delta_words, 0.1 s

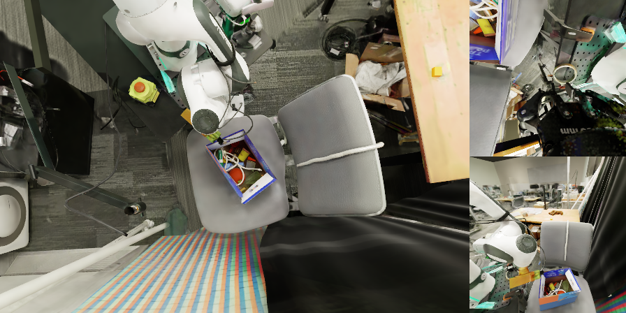R -47 988 314, 8 87 48, -72 -28 63, 33. Camera 942, 0 100 9, 100 0 0

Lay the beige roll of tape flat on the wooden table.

R right 3 down 2 near 2 tipnear 1 tipright 1
